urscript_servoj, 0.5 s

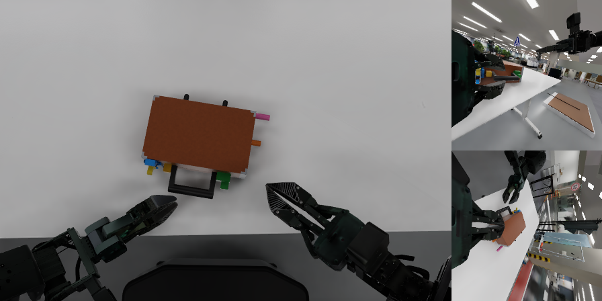R joints -25 -83 66 -138 -53 1 -12, 354 -91 179, 58 69 -43, 77 -64 0, 0. L joints -15 66 -67 -105 -40 -12 27, 334 94 64, 54 -82 -20, -33 2 -95, 29. Camera 303 -1 843, 17 -1 -98, 2 -100 2
servoj([-0.4409, -1.4472, 1.1586, -2.4106, -0.9314, 0.0134, -0.2023]) # right
rq_move(255) # right
servoj([-0.2562, 1.1508, -1.1781, -1.8240, -0.7045, -0.2011, 0.4626]) # left
rq_move(177) # left

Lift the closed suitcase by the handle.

servoj([-0.2536, 1.1334, -1.1854, -1.8029, -0.7583, -0.1791, 0.4867]) # left
rq_move(174) # left
